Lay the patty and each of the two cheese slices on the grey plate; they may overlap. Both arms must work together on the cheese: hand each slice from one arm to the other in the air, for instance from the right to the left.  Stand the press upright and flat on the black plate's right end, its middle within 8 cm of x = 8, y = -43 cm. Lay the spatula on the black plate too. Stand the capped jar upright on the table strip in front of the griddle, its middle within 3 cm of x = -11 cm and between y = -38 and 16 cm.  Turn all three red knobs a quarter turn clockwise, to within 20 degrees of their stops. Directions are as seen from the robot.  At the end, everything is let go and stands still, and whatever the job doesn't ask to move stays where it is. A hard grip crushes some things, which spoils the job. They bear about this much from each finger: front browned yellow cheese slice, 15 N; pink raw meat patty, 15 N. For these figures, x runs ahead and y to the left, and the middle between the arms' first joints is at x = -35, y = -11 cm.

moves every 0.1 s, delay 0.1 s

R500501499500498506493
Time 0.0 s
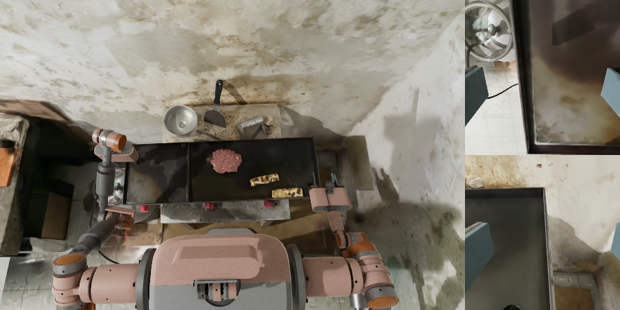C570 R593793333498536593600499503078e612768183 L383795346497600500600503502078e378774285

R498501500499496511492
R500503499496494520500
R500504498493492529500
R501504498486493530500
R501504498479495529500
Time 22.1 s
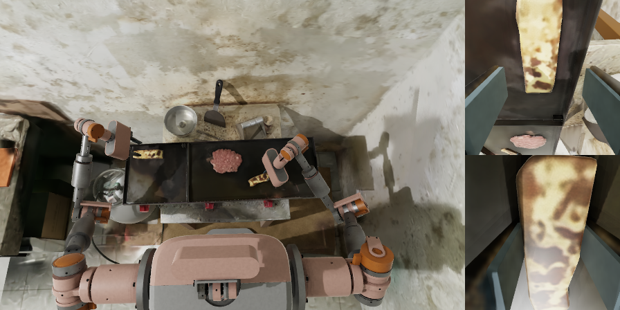C570 R536812336486599500537505407035e602776289 L394795363537593505497496600051e358764287

hold
hold
R500500500500500500507
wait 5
R500492500 L508498498500500500495
R500484501 L516497496500500501495
R491471503500501501500 L534493492499500501500
R481460506500503501500 L550490488499500502500
R462465510499507503500 L559489486499501502500
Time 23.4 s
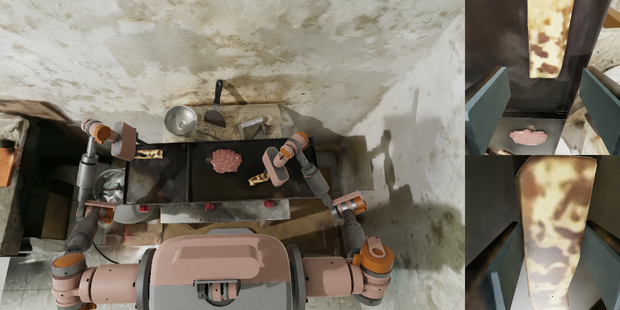C570 R535805335487599499536504407035e598774292 L404792360536593504495497600047e363765289

R447474513498510505500 L563488485499501502500
R440482514498512506500 L566488485499502503500e550504512
R439486515498513505500e448489509 L565488486499502503500e552502512
R442488514497512505500e452487507 L567488486500501502500
R445488513497511505500 L567488485500501502500
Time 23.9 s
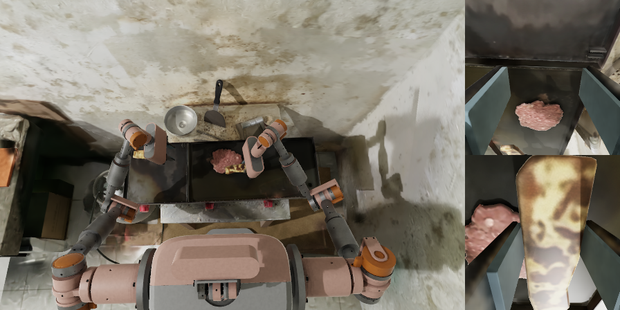C570 R511795341480598499517502401035e577769299 L433787354531595501495500600047e383767295

R461491509498508504500 L565489485500502503500
R476495505499505502500 L565489485500502503500
R488497502 L561490486e538486510
R496499501e506495507 L558491487500501502500e535484509
Re511496508 L541494491
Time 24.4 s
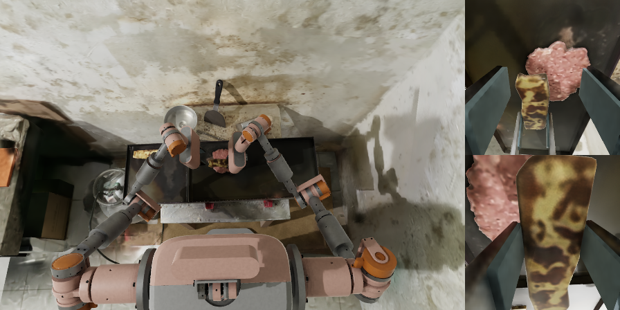C570 R493791345474597499503500400035e564764301 L466781347527596501496501600047e405763300

L527495494
L511498498
L503500500
hold
hold
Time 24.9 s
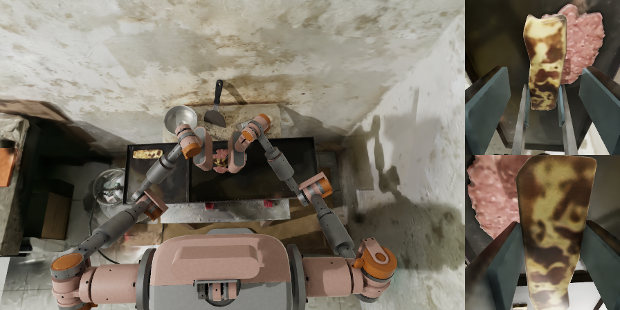C570 R493791345474597499503500400035e566763303 L479779345526597500497501600047e413760302

L503508500
L506515501
L507520500500501501500
L507523500e493504499
L506521500e491503500
L504517500
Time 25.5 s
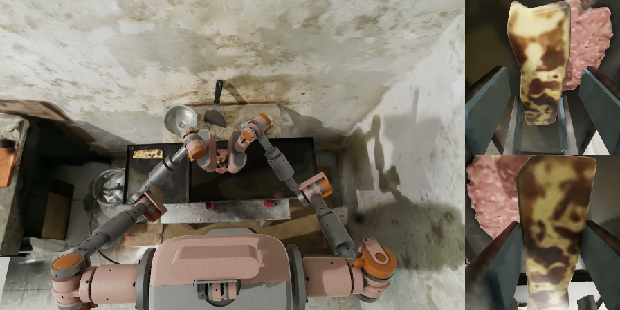C570 R492791345474596499503500400035e566763303 L482786346525597501497500600047e412761301

L502509499500500500485
L500503499500500500485
L500501500500500500494
Le496498503
Le496498503
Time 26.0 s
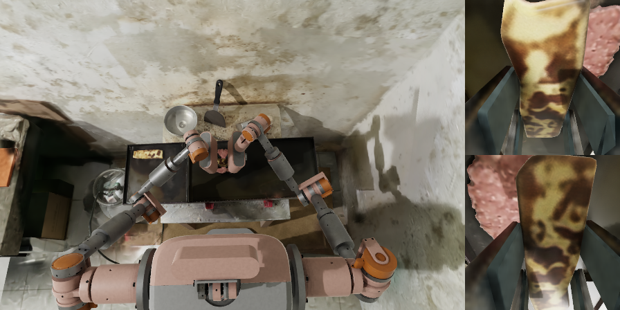C570 R492791345474596499503500400035e566763303 L483791345525597500497500600036e411762300

hold
L500500500500500500506
hold
R500500500500500500518
R500500500500500500518
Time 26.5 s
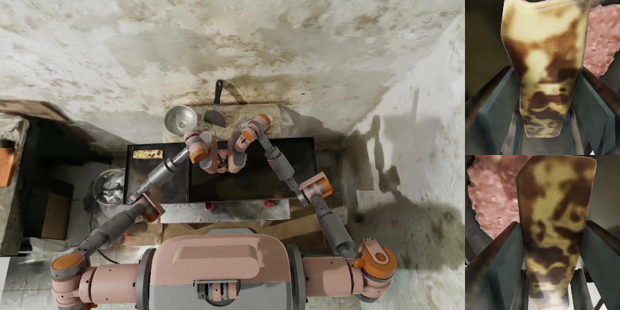C570 R493791345474597499503500400041e566763303 L483791345525597501497500600036e410762300

R501500500500500500505
hold
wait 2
R505493500 L491499500
R511486500 L482498500
R508484519508489496507 L462499501
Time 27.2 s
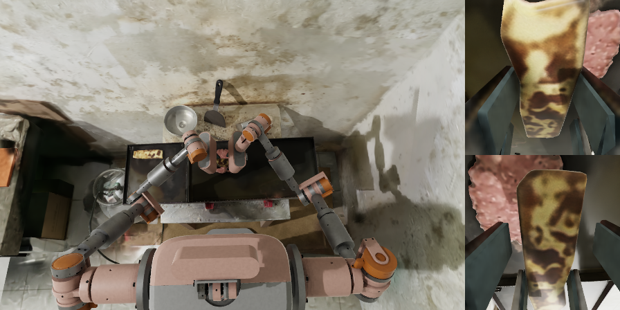C570 R494789345474597499503500400053e567761305 L481791345525597501497500600036e407763300

R503485537516479491507 L445500502500500499500
R496490550520476488500 L435503503501499498500
R491495557521473486500 L432505504502499497500
R489497560521472485500 L430506505501499497500
R490498561521472485500 L431506505501499498500e459512478
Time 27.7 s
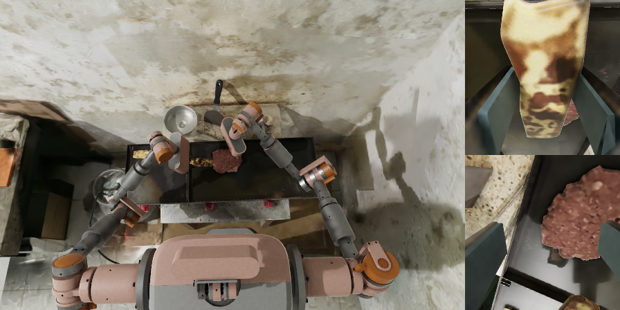C570 R493784364485597518541523412060e567750314 L455791346528596502498498600036e388768296

R490499561521472486500e488487505 L431505505501499498500e463510476
R490500560521472487500e489496500 L432505504501498497500
R489503555521472489500 L431506505501498497500
R490504552521472489500 L430506505501499497500
R493506548522473490500 L436515504
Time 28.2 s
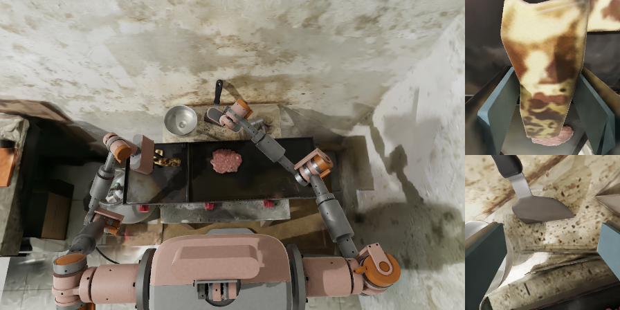C570 R485783395487586550585535462060e562742318 L419794347532595504498497600036e366771284

R495507544522474492500e512520492 L442524503501498499500e476504473
R498507530515482494500e506521489 L462527501e490507477
R498509517508490498500 L479527500
R500504508504495499500 L491522499
R501501502 L496517499
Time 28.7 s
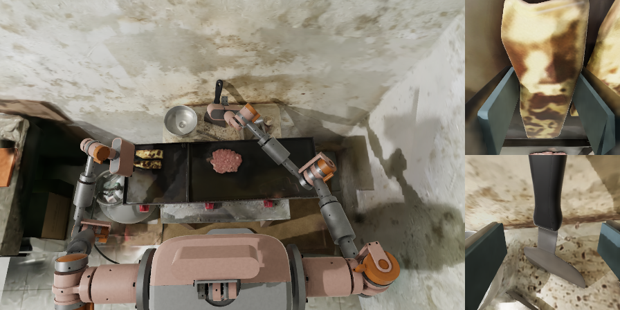C570 R482787415473568568596528510060e567748316 L395806347535593505497495600036e355773272

Re497505496 L498509500499500500514
Re497505496 L499502500500500500512
hold
hold
hold
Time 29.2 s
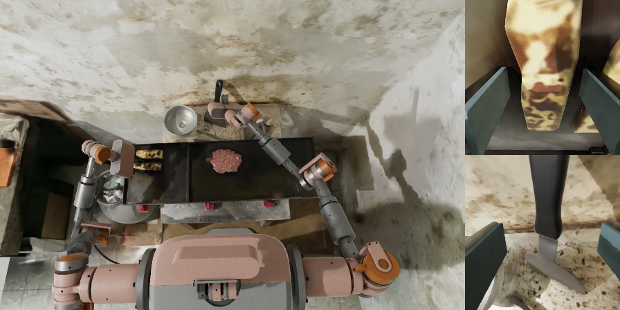C570 R482786416473567569595528511060e567749315 L395809347535594505497496600048e355774270

hold
hold
hold
hold
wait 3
R498504505500500500485 L500494500
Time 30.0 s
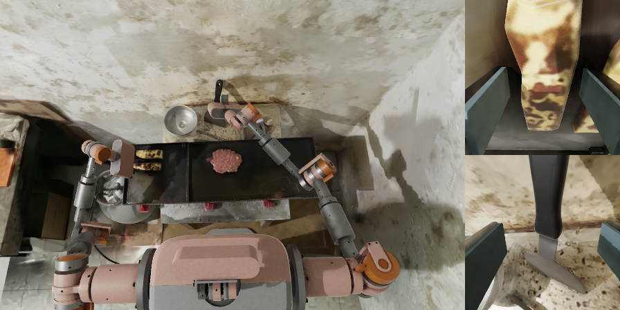C570 R482786416473567569595528511060e567749315 L395809347535594505497496600048e355773270

R496508509501500500485 L500487500
R495512514501500500494 L500474501
R493515517 L501464500
R495514515e479494497 L501470501
R495511512e480495496 L500480501
